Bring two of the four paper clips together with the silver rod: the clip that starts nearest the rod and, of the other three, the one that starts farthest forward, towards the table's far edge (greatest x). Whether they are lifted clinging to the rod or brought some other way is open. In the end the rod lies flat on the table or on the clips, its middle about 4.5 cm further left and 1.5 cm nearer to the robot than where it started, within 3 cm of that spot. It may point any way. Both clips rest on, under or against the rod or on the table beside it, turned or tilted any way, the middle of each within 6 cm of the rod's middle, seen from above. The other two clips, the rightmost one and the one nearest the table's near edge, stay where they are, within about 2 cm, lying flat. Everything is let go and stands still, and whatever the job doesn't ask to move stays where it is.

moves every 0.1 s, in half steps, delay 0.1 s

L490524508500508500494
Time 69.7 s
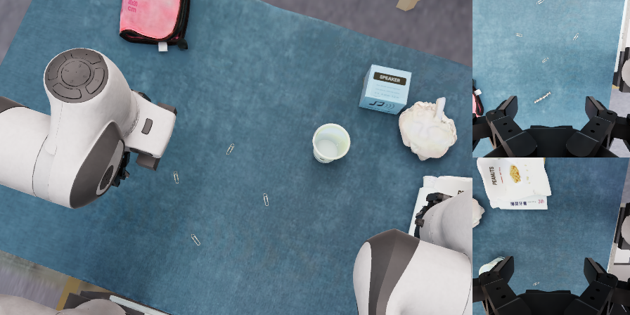C576 R575738274499600501471500404085e540653161 L460735313502600501469501405085e420653200

L480546515500518500494
L469574527500526500491
L466580532500532500495
L466582532500536500490
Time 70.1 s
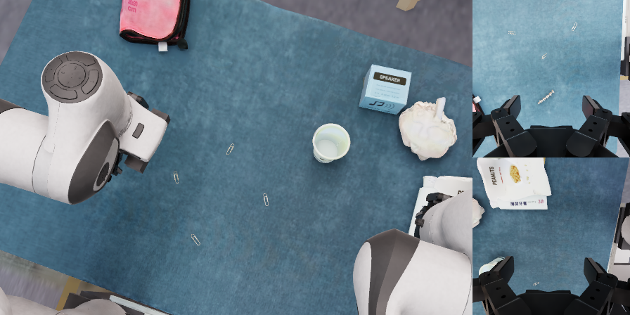C576 R575738274499600501471500404085e540653161 L455745316501600500455501411076e420651205

L466580530500536500494
L466580530502534499490
L466580530502534499495
L464582531501534502489
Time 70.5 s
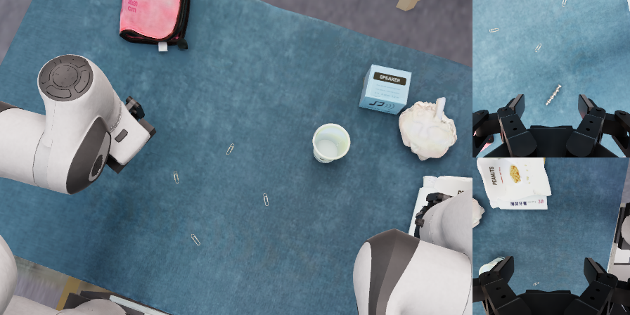C576 R575738274499600501471500404085e540653161 L447764322501600500431501428063e423647220

L464582531501534502494
L466582532500534500490
L468582529500536500494
L469584529500534500492
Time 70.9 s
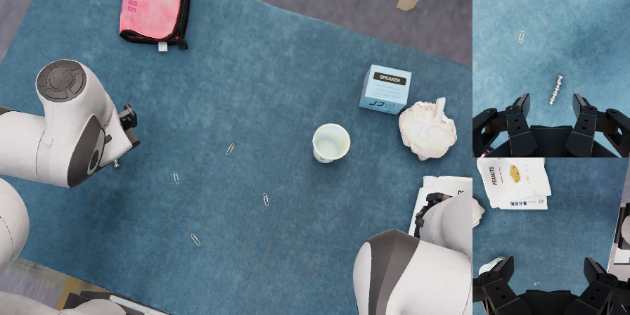C576 R575738274499600501471500404085e540653161 L441779327500600500416500446053e426645236

L473584528500534500495
L478584522500530500500
L481584519502528499500
L491566511502516499500
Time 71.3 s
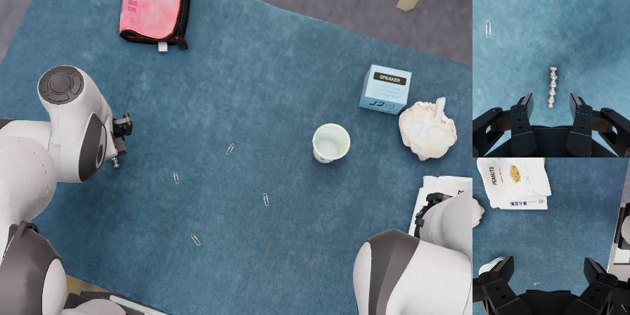C576 R575738274499600501471500404085e540653161 L435797331500600500405499468047e433647256

L496550508
L502520506
L499506504
hold
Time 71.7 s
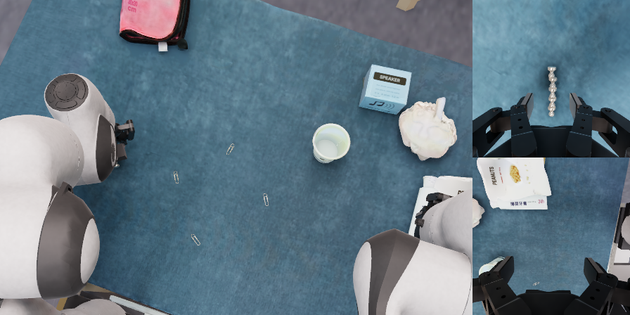C576 R575738274499600501471500404085e540653161 L434805332500600500404500472047e439651267

hold
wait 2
L500506500500502500493
L500514500500502500493
L498514501
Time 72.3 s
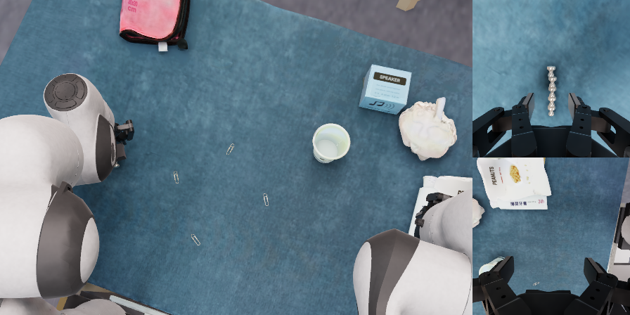C576 R575738274499600501471500404085e540653161 L434806332500600500404500473039e439651267

L498516501500500500493
L500514500500498500493
L498514501500498500495
L499516503500500500493
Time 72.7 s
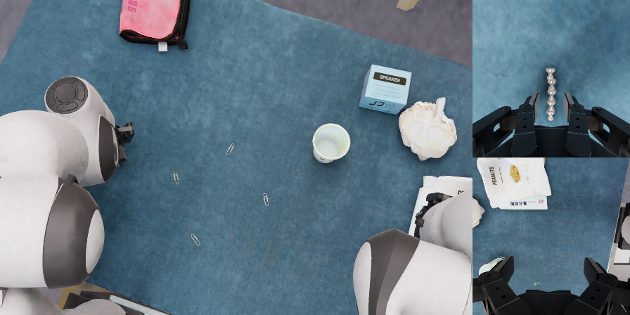C576 R575738274499600501471500404085e540653161 L434808332500600500404500472032e440653270

L501514502500500500493
L498516501
L500512500
L501508502
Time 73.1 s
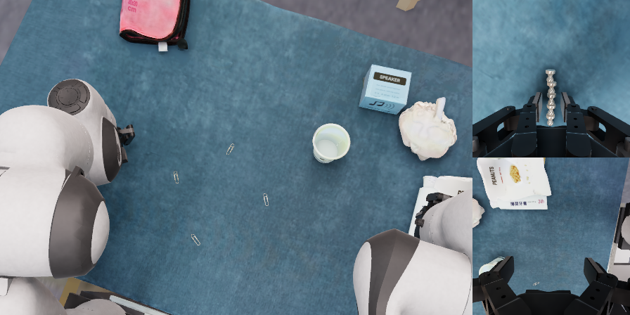C576 R575738274499600501471500404085e540653161 L434811332500600500404500472025e441654272

L499504503500500500475
L499502503500500500475
L498502501500500500478
L500502500500500500488
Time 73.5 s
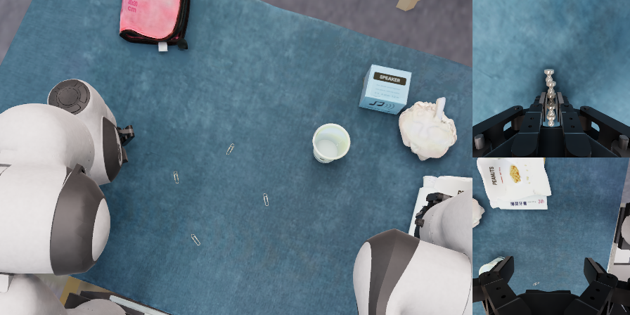C576 R575738274499600501471500404085e540653161 L434811332500600500404500472012e441654273

L500502500500500500488
L500502500500500500488
L506488498
L510474499
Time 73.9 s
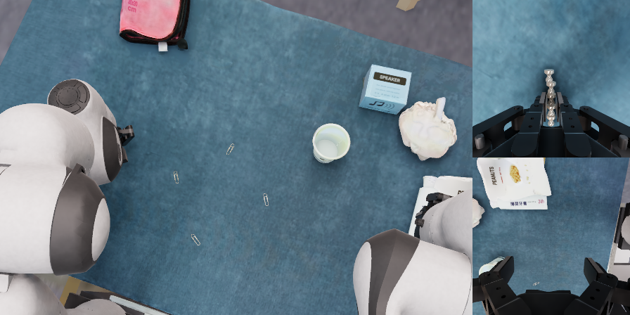C576 R575738274499600501471500404085e540653161 L434811333500600500404500472012e441653271

L532454494504500501490
L544446488507500502490
L559460481509500503490
L563476482510500505490
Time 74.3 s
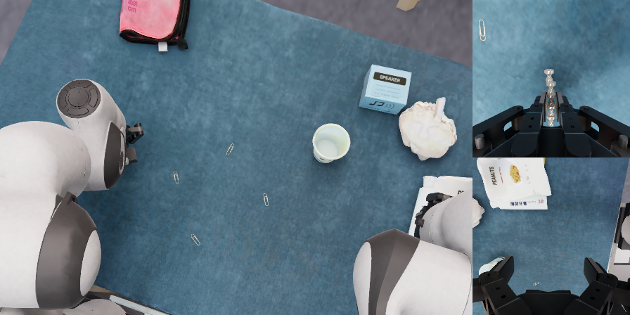C576 R575738274499600501471500404085e540653161 L442803332499600504404501472012e440650264

L554486486510500505490
L558492485509498503490
L559496487511498503490
L556500486511500503490
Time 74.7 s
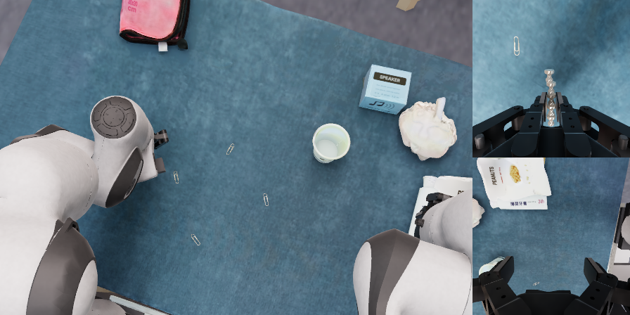C576 R575738274499600501471500404085e540653161 L454801329497599511404500472012e441649259

L545510490507500502490
L528516495504498501490
L527518498
L522512497503500501490
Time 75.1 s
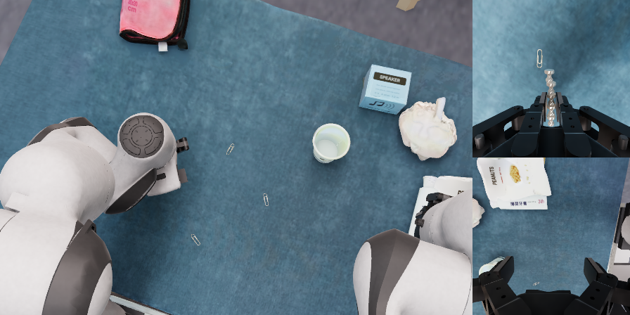C576 R575738274499600501471500404085e540653161 L463803327496599516404500472012e444650261

L513512500
L504514501
L504516499
L506514500
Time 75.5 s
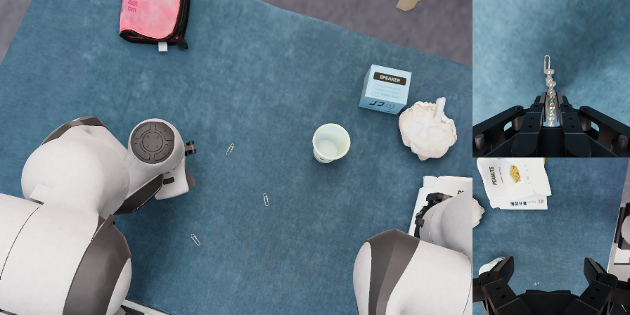C576 R575738274499600501471500404085e540653161 L466806326495599516404500472012e449651263

L504512501
L501514502
L500512500
L501506502
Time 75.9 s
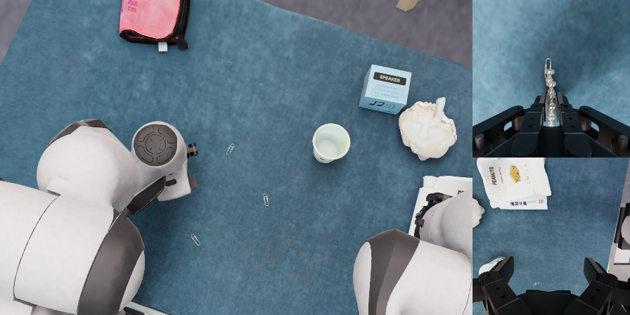C576 R575738274499600501471500404085e540653161 L466809326495599516404500472012e452653266

hold
hold
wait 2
L505484503
L510470505
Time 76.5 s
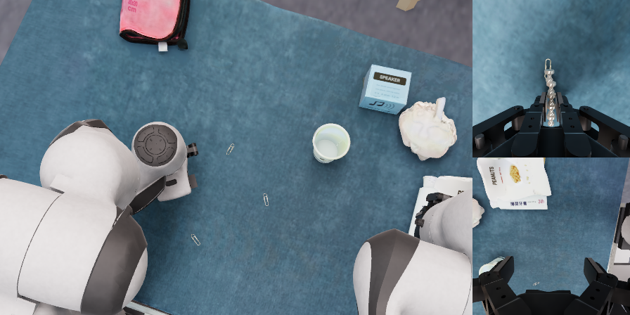C576 R575738274499600501471500404085e540653161 L466809326495599517404500472012e452653266

L527454512
L538450519
L554466529
L560480531
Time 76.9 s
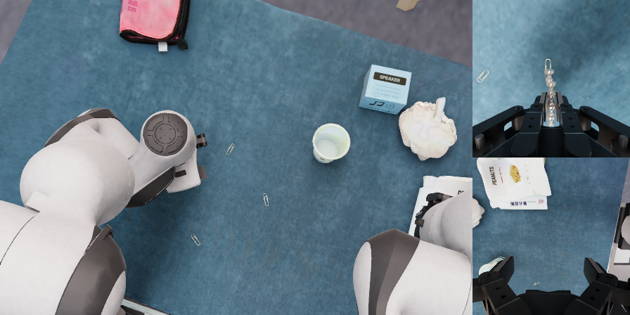C576 R575738274499600501471500404085e540653161 L473801330496598517404500472012e448650261

L555492526
L554498529
L555502533
L552506531
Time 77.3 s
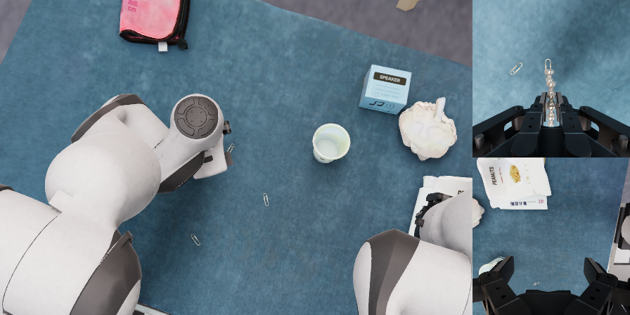C576 R575738274499600501471500404085e540653161 L486799337496598517404500472012e453652263

L542514524
L529518518
L523518513
L518512511
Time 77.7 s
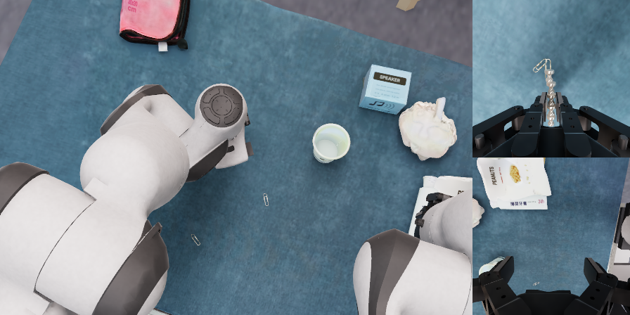C576 R575738274499600501471500404085e540653161 L494803341495599516404500472012e459656267

L509510508
L504512505
L504514505
L506512504
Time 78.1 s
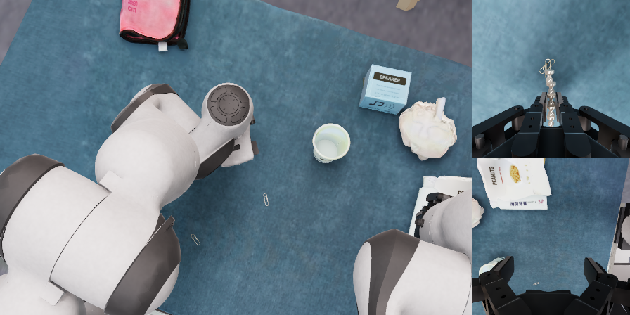C576 R575738274499600501471500404085e540653161 L495806342495599516404500472012e462658269

L503504503
L501506502
L499510503
L499512503
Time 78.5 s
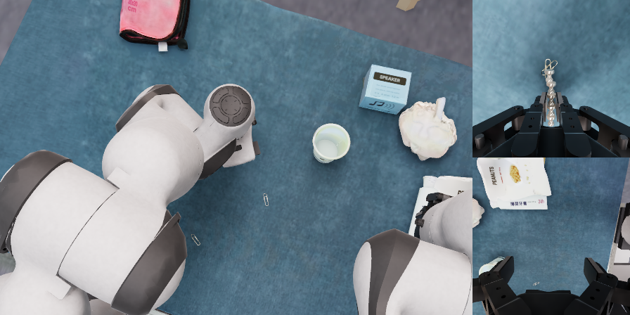C576 R575738274499600501471500404085e540653161 L496808342495599516404500472012e463659270

L501506502
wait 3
L491484499
L480468498
L453452492
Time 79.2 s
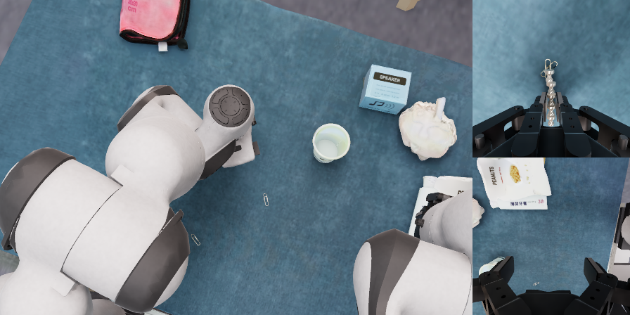C576 R575738274499600501471500404085e540653161 L495808342495599516404500472012e462659270

L431448489496500499490
L422466487493500498490
L425482489493502498490
L432492486493502498490
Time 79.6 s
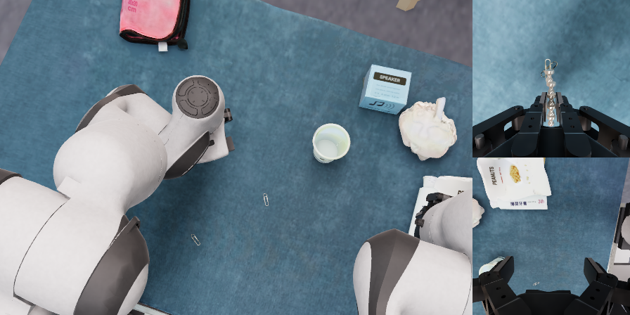C576 R575738274499600501471500404085e540653161 L482800341496599514404500471012e452653265

L434494486493500498490
L431492489493500498490
L429496487493502498490
L431498487492502496490
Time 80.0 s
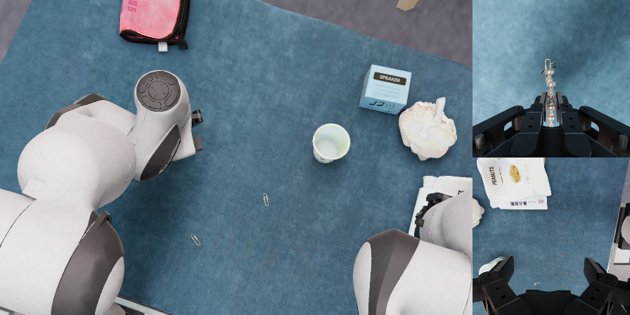C576 R575738274499600501471500404085e540653161 L467799339497600509404499472012e446651264

L431498487492500496490
L431496487493500498490
L433496488493502498490
L431496487493502498490
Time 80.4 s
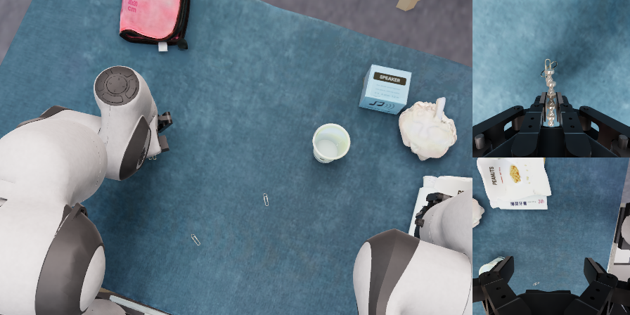C576 R575738274499600501471500404085e540653161 L451800336498600503404499472012e440650263

L429496487492500496490
L431500487495500497490
L433504488495502497490
L435510487493502498490
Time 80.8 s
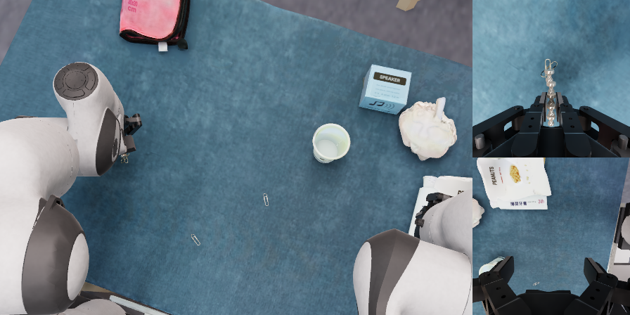C576 R575738274499600501471500404085e540653161 L438800335500600499404500472012e437650263

L462506493
L470512497
L475518495
L462524493
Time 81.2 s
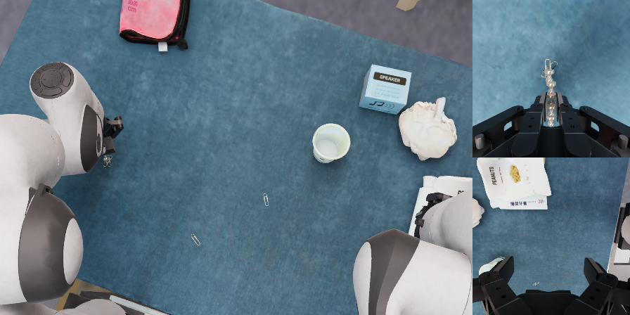C576 R575738274499600501471500404085e540653161 L429802333501600497404500472012e435650265

L469518495
L485512499
L491514499
L491516499
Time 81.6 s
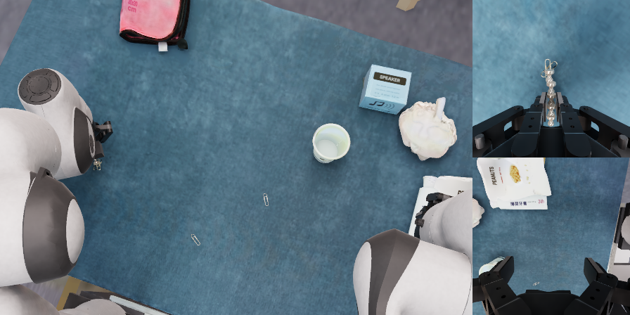C576 R575738274499600501471500404085e540653161 L424806332501600497404500472012e435652269

L492512501
L494508502
L496510501
L500514500
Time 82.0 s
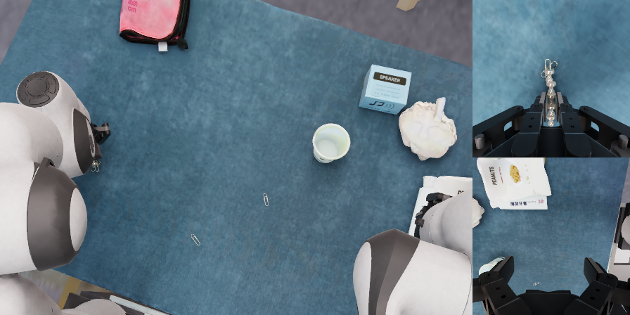C576 R575738274499600501471500404085e540653161 L422809332501600497404500472012e435653272

L502510499
hold
hold
hold
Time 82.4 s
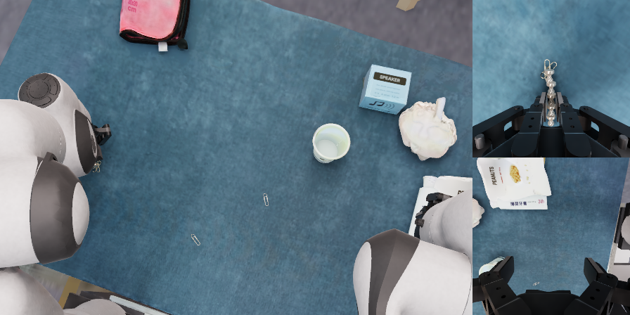C576 R575738274499600501471500404085e540653161 L422811332501600497404500472012e435654274

hold
L500500500500500500514
L500500500500500500514
L500498500500500500527
L500496500500500500518
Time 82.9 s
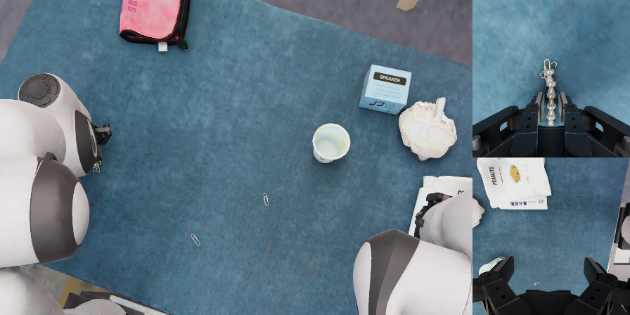C576 R575738274499600501471500404085e540653161 L422811332501600497404500472024e435654273

L500476500500500500523
L500456500500500500514
L501422497499498498512
L500406494
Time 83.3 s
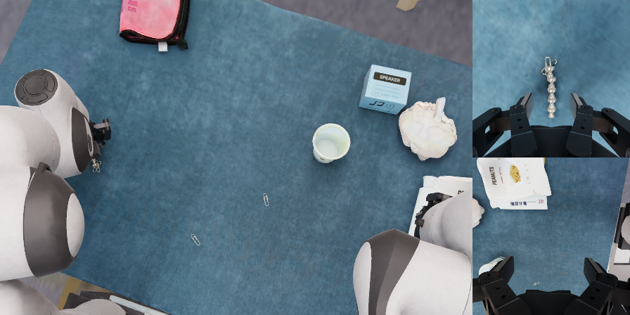C576 R575738274499600501471500404085e540653161 L422803333501600497404500472052e433651266

L498416494
L498436494
L501474496
L501492497
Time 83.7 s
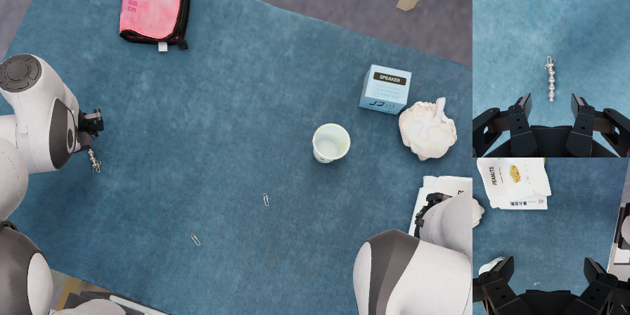C576 R575738274499600501471500404085e540653161 L422790333502600497404501472051e429646252

hold
hold
hold
hold
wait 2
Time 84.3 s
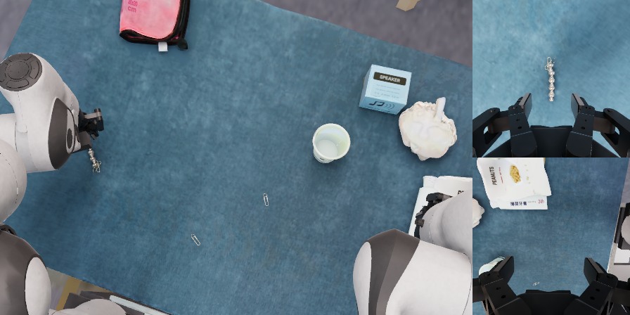C576 R575738274499600501471500404085e540653161 L422790332501600497404500472051e429646251

hold
hold
hold
hold
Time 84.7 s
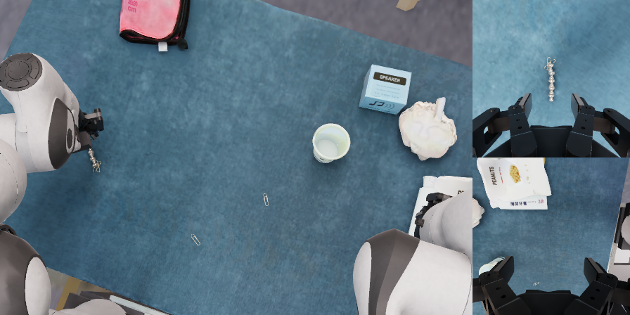C576 R575738274499600501471500404085e540653161 L422790332501600497404500472051e429646251

hold
hold
hold
hold
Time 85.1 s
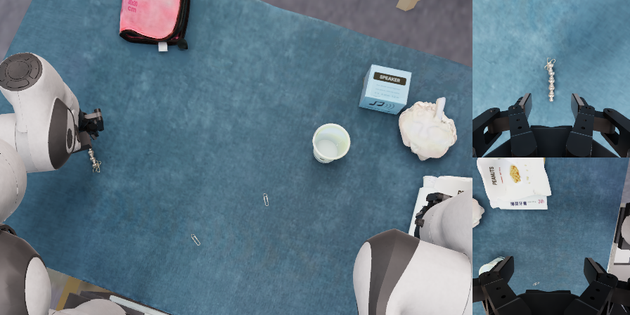C576 R575738274499600501471500404085e540653161 L422790332501600497404500472051e429646251

done
